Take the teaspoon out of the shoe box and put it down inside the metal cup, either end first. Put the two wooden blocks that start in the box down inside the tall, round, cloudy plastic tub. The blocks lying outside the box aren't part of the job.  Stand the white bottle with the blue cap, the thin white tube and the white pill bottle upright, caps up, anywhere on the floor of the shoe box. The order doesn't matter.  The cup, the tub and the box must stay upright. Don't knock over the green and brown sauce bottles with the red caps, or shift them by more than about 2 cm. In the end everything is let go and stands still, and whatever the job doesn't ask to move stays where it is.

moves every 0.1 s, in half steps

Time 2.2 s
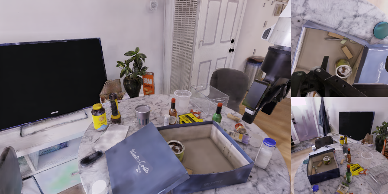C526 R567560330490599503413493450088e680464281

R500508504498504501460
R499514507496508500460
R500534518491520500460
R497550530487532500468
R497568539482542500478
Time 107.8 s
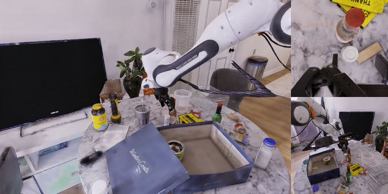C526 R529614438529594518556498417062e599505361

R490498507
R493500504
hold
hold
hold
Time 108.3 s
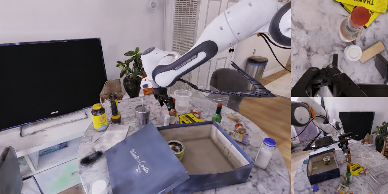C526 R528614439529594519556500417062e598506361

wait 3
R503512496
R505524497
R511548499
R515568499
R515574499
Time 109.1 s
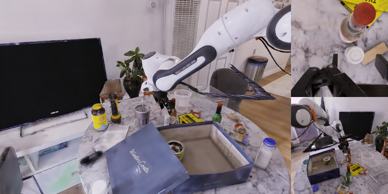C526 R529620440529594519557499418062e598508361

R514572497
R510556497
R508542498
R504532500
R503526501
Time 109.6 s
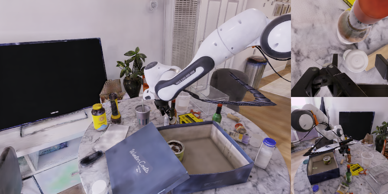C526 R530631439529594518558498418062e597513363

R501522502
R499520503
R499512503
R499506503
hold
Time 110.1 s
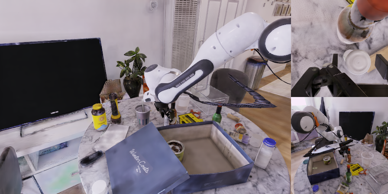C526 R530634439528594518558498418062e596515363

hold
hold
hold
R501502502502502499460
R501502502502502499460
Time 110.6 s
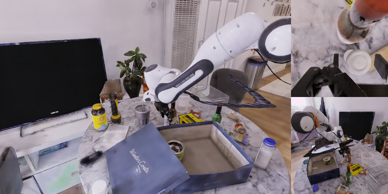C526 R530634439528594518556499417055e596515363

R501502502502500499460
R500500500500500500460
R499500498500500500460
R499500498500500500465
R499500498500500500465
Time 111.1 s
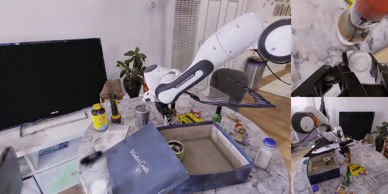C526 R530634439529594519556499417035e596515363

R499500498500500500465
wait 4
R497490495
R494480492
R486450485
R481422478
R481396474
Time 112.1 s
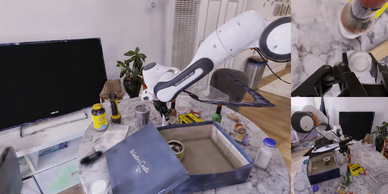C526 R526630438527594519556501417035e596514362

R484380468
R492396470
R502420472497502495490
R511452477496502495490
R517476480496502495490
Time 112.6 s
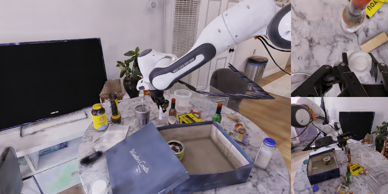C526 R522615436527594521557502418035e596507360

R518488482496502495490
R520490481496502495490
R518490482496502495490
R518490482496502495490
R516490483
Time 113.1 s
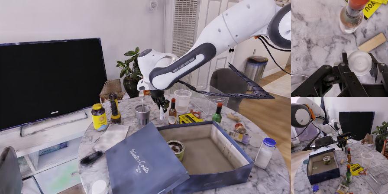C526 R523615435528594520556501417035e596507359

R511488486
R509490491
R505492496
R504498500
hold
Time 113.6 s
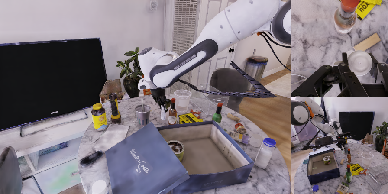C526 R525613434529594519556499417035e597504359

R499504503
R497504504
R495502503
R495502503
R495502503
R495502503
R495502504
R495502504
R495502504
R495502504
R495502504
R495502504
R495502504
R501492497
R507480492
R523450475
R540422458
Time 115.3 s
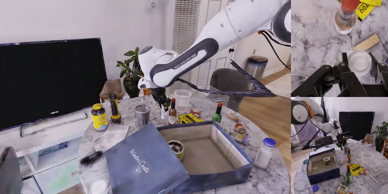C526 R525611433529594519556500417035e598502358

R564396435
R582382418
R593396408
R597416406
R597436406
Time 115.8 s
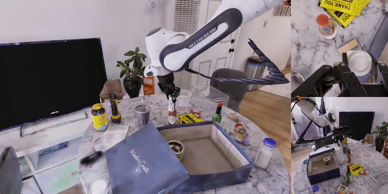C526 R534593424529594519557499418035e607484350

R575462426
R575478426
R578490422
R585494414
R569492431
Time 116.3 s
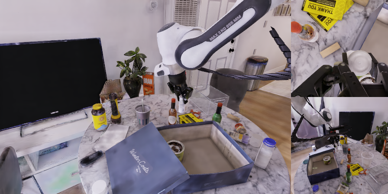C526 R545590413530594518557498418035e615473343

R569502431
R570516430
R576530423
R563524438
R560532442
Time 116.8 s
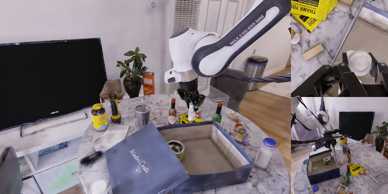C526 R554595403529594517556497417035e620468338

R558540445
R560552444
R550538458
R549542463507500501490
R547548464507500501490
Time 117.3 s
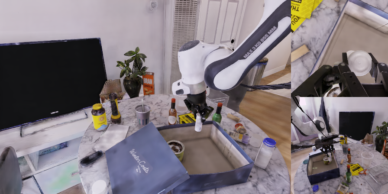C526 R561605395529594516556497417035e621467338

R549560463507498501490
R541548471
R536558474
R531566476
R529570477
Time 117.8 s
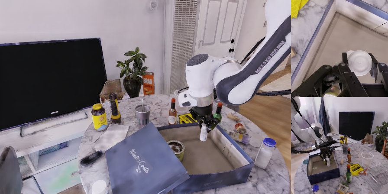C526 R567615390528594517556498417035e620468339

R523572480
R517564485
R511554490
R505542493
R504532494
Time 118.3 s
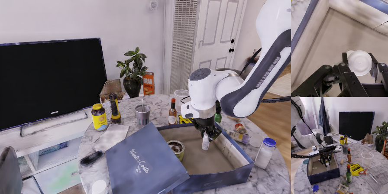C526 R570626388529594517556498417035e616472343

R500526496
R499522498
R497522499
R496516500
R496518500
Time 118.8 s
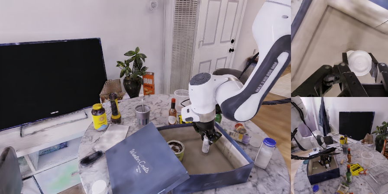C526 R570630388529594517556498417035e614474345

R496518500
R496516502
R498512501
R497508499
R496504500
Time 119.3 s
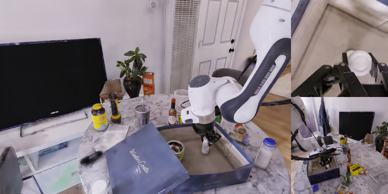C526 R570632388529594517556498417035e613475345

R496502500
R497502499504500500516
R499504498503500501516
R499504498503500501516
R499502498500500500511
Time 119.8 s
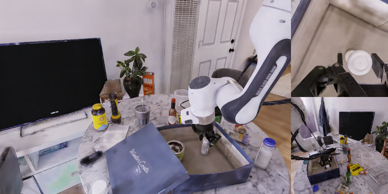C526 R570632388528594519556500417050e612476345

hold
hold
hold
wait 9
R499486498
R498472496
